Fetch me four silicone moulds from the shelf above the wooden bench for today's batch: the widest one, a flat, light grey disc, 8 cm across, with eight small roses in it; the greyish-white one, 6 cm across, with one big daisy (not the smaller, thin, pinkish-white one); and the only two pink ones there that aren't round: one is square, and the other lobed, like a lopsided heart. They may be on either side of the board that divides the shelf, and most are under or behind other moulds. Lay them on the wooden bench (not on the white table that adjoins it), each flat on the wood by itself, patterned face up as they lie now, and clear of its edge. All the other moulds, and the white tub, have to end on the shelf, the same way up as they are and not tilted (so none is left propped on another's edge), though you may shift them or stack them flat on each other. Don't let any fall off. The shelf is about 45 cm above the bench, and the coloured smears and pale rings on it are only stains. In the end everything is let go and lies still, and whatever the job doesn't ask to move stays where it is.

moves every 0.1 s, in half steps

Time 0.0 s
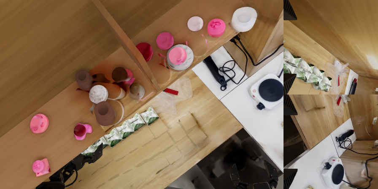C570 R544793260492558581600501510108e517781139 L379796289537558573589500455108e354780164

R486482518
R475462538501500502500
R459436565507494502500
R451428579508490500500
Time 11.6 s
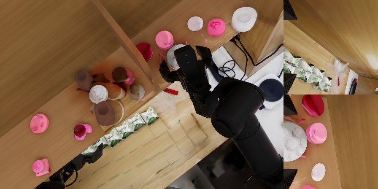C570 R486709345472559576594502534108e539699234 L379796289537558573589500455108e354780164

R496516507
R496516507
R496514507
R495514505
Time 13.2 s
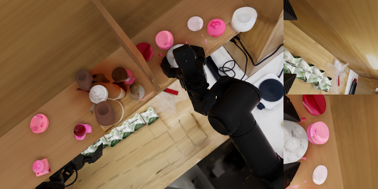C570 R485712347471559575594502535087e538700235 L379796289537558573589500455108e354780164

R504470491500500500487
R510456483500502500487
R505466488502500501487
R504482499
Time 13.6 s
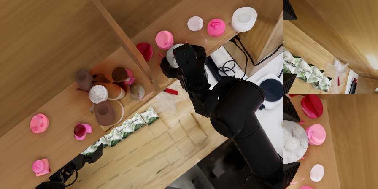C570 R485707345471559575594502535087e538697234 L379796289537558573589500455108e354780164

R502496501
hold
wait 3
R517496479
R532494458
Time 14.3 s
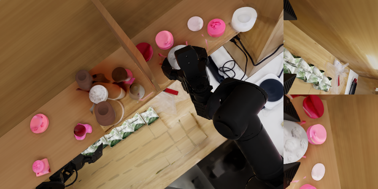C570 R487706342471559575594502534087e541698233 L379796289537558573589500455108e354780164

R544494447
R543496443
R542498441
R540500442
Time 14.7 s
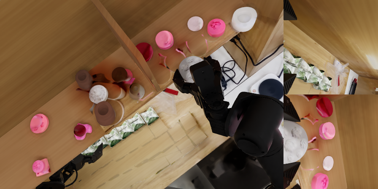C570 R496705330471559575594502534087e551702226 L379796289537558573589500455108e354780164

R534514443499498498490
R528528443
R515550455
R504564468500498500490
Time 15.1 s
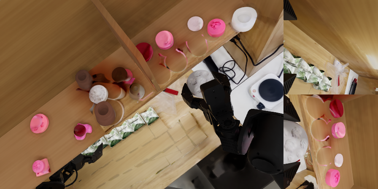C570 R500711320471559575594502535087e559707218 L379796289537558573589500455108e354780164

R496574476
R497574480
R493576483
R494576485
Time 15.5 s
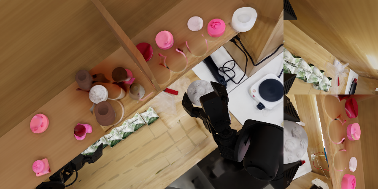C570 R499726317470559575593502536087e564716213 L379796289537558573589500455108e354780164

R492576486
R492576486
R492578486
R492578486
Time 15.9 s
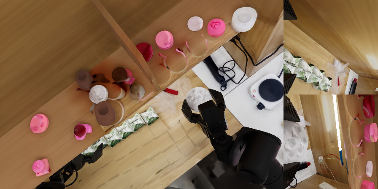C570 R498740315470558576593502536087e566723208 L379796289537558573589500455108e354780164

R492578486
R490580486
R488580487
R488580487
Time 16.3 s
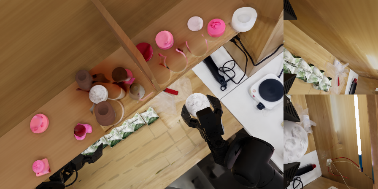C570 R496754314470558576593501536087e567729204 L379796289537558573589500455108e354780164

R488580487
R488580485
R488580485e494544485
R488580485e492546486
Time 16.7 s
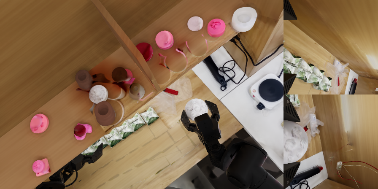C570 R495769312471559576594501535087e567736200 L379796289537558573589500455108e354780164

R482578486
R482576488
R482580486
R482580486
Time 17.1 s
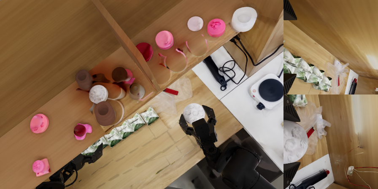C570 R492783310470558576593501536087e565743198 L379796289537558573589500455108e354780164

R484580486
R484578488
R484578488
R484580488496502501490e478546489
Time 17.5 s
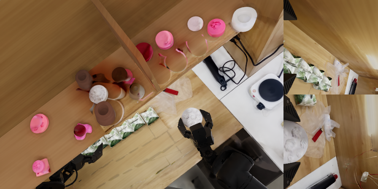C570 R489798309471558576593501535087e563749196 L379796289537558573589500455108e354780164

R486580487e476546488
R485578490
R492548492
R491544490
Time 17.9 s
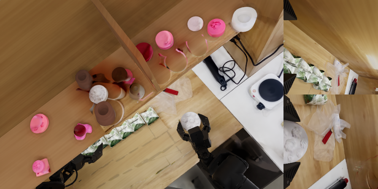C570 R487810308471559575594502535087e559756195 L379796289537558573589500455108e354780164

R493544498
R492552492
R496532493
R497524495
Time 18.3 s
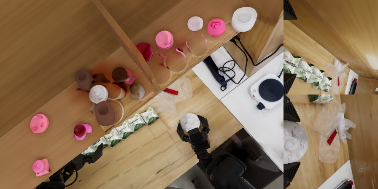C570 R486816307471559575594502535087e558758194 L379796289537558573589500455108e354780164

R498524499
R495528495
R497522497e490516494
R497518497
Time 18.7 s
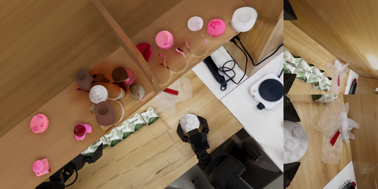C570 R486821307471559575594502535087e556760193 L379796289537558573589500455108e354780164

R499516498
R499514498
R498516499
R497514497
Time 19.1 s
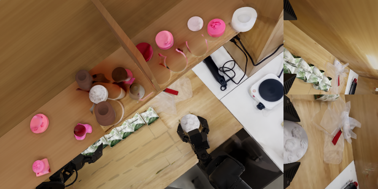C570 R486823307471559575594502535087e555762193 L379796289537558573589500455108e354780164

R497510497
R498504499
R498502499
R497502497
R497502497
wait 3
R500498500500500500518
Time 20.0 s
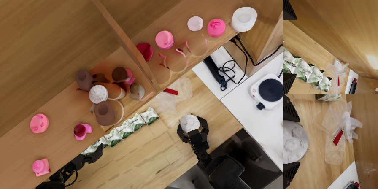C570 R486824307471559575594502535088e555762193 L379796289537558573589500455108e354780164

R500496500500500500518
R494470493500500500515
R490444486499500498507
R474412482
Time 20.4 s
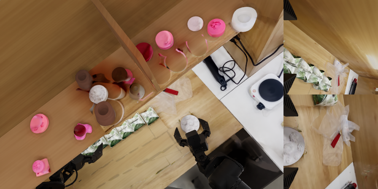C570 R483817304472561574594502534104e556760193 L379796289537558573589500455108e354780164

R461396477
R448390477500496500500
R448392477
R443390480502496499500e474510534
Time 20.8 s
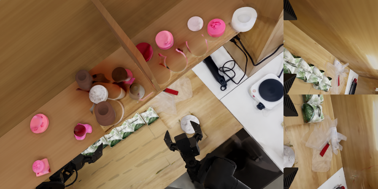C570 R474797298471562573593501536104e556757198 L379796289537558573589500455108e354780164

R438396477e464516543
R437394480501496504500
R436396478
R437392482502496499500
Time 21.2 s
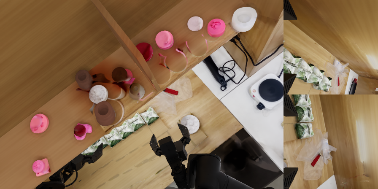C570 R461777292470563571593502537104e548758209 L379796289537558573589500455108e354780164

R434396478502494499500
R434398478502492501500e449472574
R436400476502492501500
R438398477504494499500
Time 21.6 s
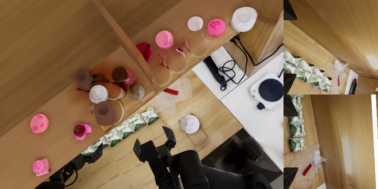C570 R449757287467563570591502541104e539751224 L379796289537558573589500455108e354780164

R436398478504494499500
R436398478502490501500e472406565
R439398479502490501500e487380559
R446396483506490498500
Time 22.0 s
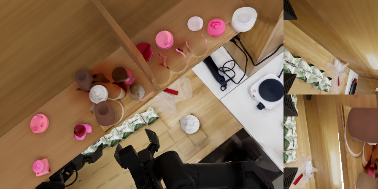C570 R436737281461562568588503547104e532734236 L379796289537558573589500455108e354780164

R443396482506488498500
R440396483502484499500e469386531
R440396485501482498500e472378520
R438398494501484498500
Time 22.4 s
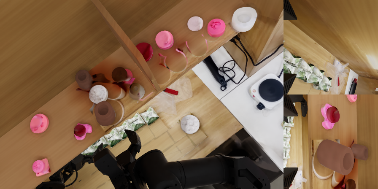C570 R423718277454563563582503558104e524712242 L379796289537558573589500455108e354780164

R433400497499482498500
R427404505499484498500e449384495
R425404514499490498500e446378485
R441424520
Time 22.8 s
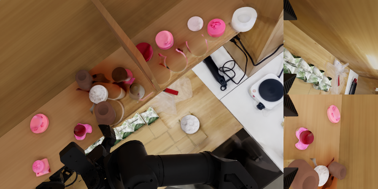C570 R408700278449564557575502566104e514692242 L379796289537558573589500455108e354780164

R453442517
R475472509e482456486
R492490502e503474489
R505496505
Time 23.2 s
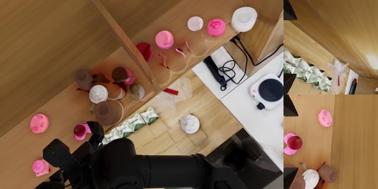C570 R403694279449564557575502566104e509684240 L379796289537558573589500455108e354780164

hold
hold
hold
R492516510501500502460
R486530518501500502460
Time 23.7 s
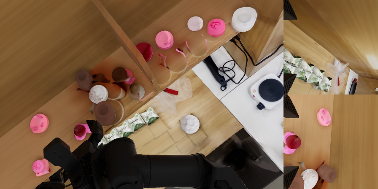C570 R403696281449564558576502565091e509684240 L379796289537558573589500455108e354780164

R488538516499498498463e506496498
R488530509499498498480e508484492
R497520513501502498494
R494518508
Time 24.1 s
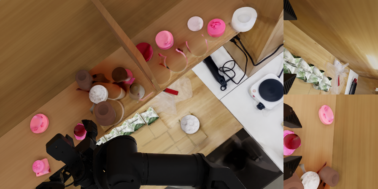C570 R401701283449564557575502566063e509684239 L379796289537558573589500455108e354780164

R493514506
R493514504e508484492
R495512503e510480489
R500510508
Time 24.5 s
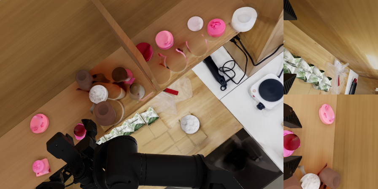C570 R399704284449564557575502566063e510682239 L379796289537558573589500455108e354780164

R497512505
R497508503
R498506499e507488494
Re506486492
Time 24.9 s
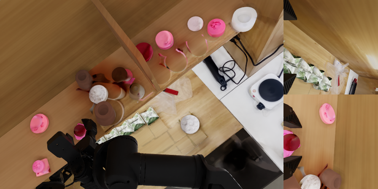C570 R399705285449564556575502566063e510682238 L379796289537558573589500455108e354780164

hold
hold
hold
R500500500500500500460
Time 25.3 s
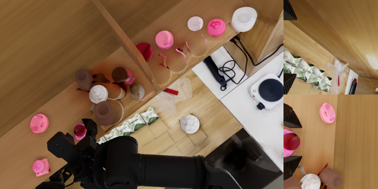C570 R399705285449564557575502566059e510681238 L379796289537558573589500455108e354780164

R500500500500500500460
R500494500500500500470
R500488500500500500488
R501470502501500502488e501466481
